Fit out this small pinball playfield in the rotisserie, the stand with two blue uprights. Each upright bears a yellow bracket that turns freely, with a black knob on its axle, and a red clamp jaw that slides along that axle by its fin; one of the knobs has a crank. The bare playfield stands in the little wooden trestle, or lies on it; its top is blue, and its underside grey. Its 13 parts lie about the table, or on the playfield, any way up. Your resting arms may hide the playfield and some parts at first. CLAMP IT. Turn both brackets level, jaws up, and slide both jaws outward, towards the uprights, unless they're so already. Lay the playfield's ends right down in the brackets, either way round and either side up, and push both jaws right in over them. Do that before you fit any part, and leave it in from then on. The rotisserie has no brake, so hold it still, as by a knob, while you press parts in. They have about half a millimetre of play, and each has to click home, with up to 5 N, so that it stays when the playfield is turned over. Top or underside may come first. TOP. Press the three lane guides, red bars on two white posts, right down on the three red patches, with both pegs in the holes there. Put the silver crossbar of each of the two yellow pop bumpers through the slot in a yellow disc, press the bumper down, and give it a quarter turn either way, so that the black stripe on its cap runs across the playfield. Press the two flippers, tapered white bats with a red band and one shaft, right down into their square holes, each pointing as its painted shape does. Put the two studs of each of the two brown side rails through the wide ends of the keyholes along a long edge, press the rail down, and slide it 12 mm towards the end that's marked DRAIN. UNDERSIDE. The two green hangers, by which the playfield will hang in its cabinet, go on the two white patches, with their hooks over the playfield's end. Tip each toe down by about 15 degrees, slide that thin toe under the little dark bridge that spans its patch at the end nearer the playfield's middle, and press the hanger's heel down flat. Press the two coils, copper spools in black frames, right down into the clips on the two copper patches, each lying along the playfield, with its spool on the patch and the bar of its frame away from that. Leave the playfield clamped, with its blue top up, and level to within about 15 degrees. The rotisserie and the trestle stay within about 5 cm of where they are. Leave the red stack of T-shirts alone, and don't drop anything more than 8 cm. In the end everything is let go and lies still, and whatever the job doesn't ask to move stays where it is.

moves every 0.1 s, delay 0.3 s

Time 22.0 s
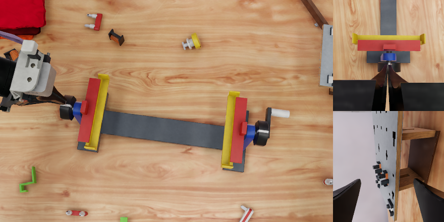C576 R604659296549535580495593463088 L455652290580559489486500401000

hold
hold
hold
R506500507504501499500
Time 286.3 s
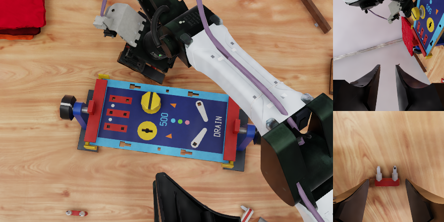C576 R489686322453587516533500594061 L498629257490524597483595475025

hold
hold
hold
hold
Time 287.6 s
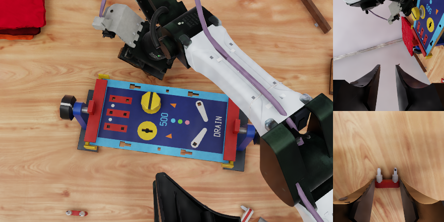C576 R489686322452586516532501595041 L498629257490524597483595475025

hold
R501487500
R501473500
R500458497499501500490
R498445496499503501490
R498448495500503501490
R500450487497507501490
R500450479495510500490
R498441475495513501490
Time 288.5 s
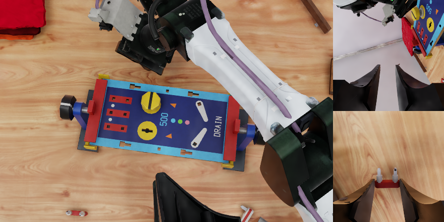C576 R488677323451586516533500594041 L498629257490524597483595475025

R496441481499511502490
R497435480500513503490
R501431480501514503490
R502427478500517502490
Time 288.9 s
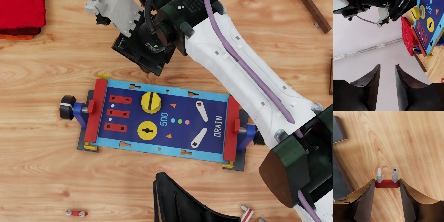C576 R487670316454588512540509591041 L498629257490524597483595475025

R502435483502514502490
R503436479501515502490
R506440474500516502490
R508438470498518501490
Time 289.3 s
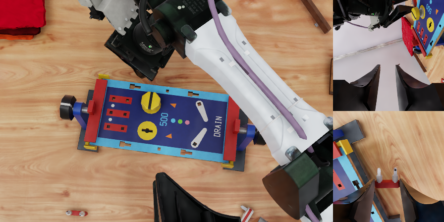C576 R486659312453587514549512587041 L498629257490524597483595475025

R507444477501515502490
R508446472499517501490 L498502510501497500500
R510451467497520501490 L495503520502493501500
R511457468497520500490 L495504522502493502500
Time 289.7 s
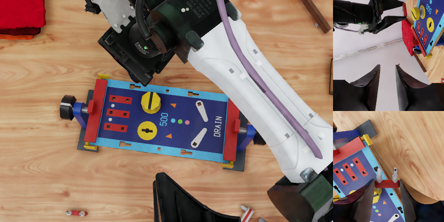C576 R486649305455588515558516580041 L498629257490524597483595475025

R511462464496521500490 L494504527503491502500
R512468465496521499490 L496501526504492500500
R513474468495521498490 L498498524505494499500
R512478477498517499490 L501495518505496498500
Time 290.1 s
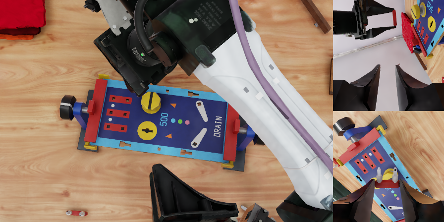C576 R487640295456588517570521568041 L496632263481523595481594473025

R512480482499515499490 L503492511505498497500
R513482483499514499490 L506491506504500497500
R511480485501513499490 L506491504504501497500
R510480485501511499490 L504491503504501498500
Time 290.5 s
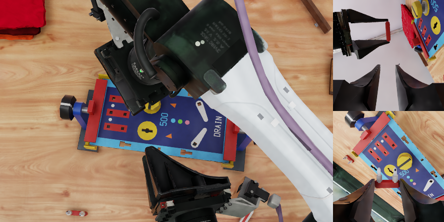C576 R488638288460590516578525557041 L494633267475522594481594473025

R510481486502510499490 L504491503504501498500
R511482487502510499490 L504491503503501498500
R512483488502510499490 L503494503502501498500
R511482488502509499490 L501497502
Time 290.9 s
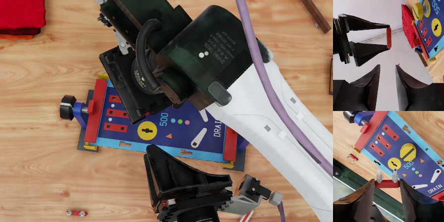C576 R489636285461591516582526550041 L495632267476521595482595475025

R510482491503508500490
R509484493503506499490
R509486495504505499490
R509486497504504499490
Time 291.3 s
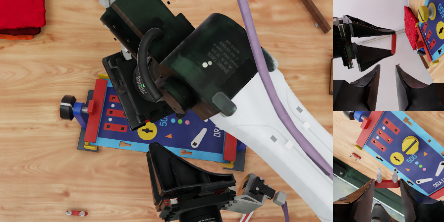C576 R489635282462591516585527546041 L496631268477519595483596476025

R508486498504503499490
R508486498505503499490
R508486498504503499490 L498499499
R506489498503502500490 L498499499
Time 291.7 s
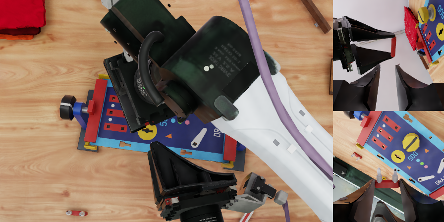C576 R490635282463591517586526544041 L496631268477519595483596476025

R504495499 L498499499
L498499499
R499505501 L498499499
R499506501 L498499499
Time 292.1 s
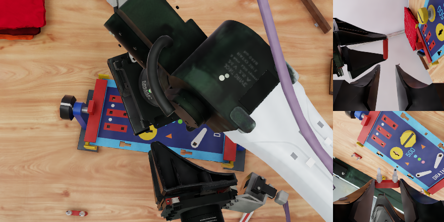C576 R492630281463590521587525543041 L496631268477519595483596476025

R499506501 L498499500
R498505501
R498505501
R498505501
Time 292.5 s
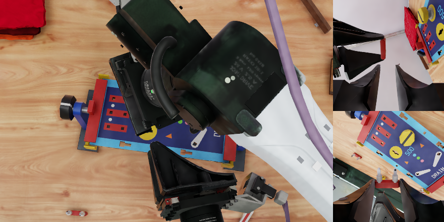C576 R492630281463591521587525543041 L496631268477520595483596476025

R498505501
R498505501
R499503501
hold
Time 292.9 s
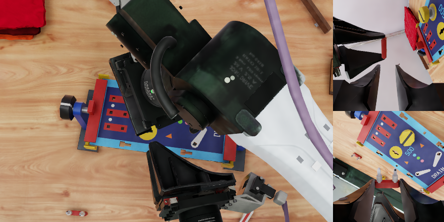C576 R492631281464591521587525543041 L496631268477520595483596476025

hold
hold
hold
L499501508498498498500
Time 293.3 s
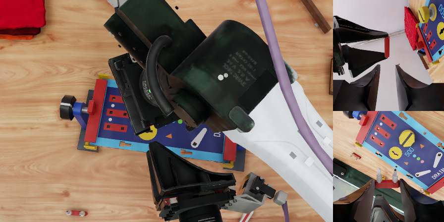C576 R492632281464591520587524543041 L495631268477520595483596476025

L499500515497497497500
L499500515497497497500
L499501514497498497500
L501503511497500497500
L503505507497501498500
L503505508498500498500
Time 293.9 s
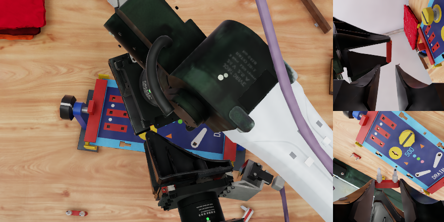C576 R492632281464591520587524543041 L494630273474521594486596475025

L503504508
L502505509
L501505509
L502503509
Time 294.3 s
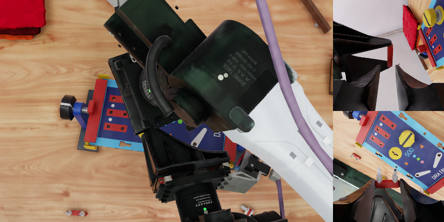C576 R492632281464591521587524543041 L493631275474522594486595474025

L503502509499501497500
L504502507499502498500
L505502504
L505501502
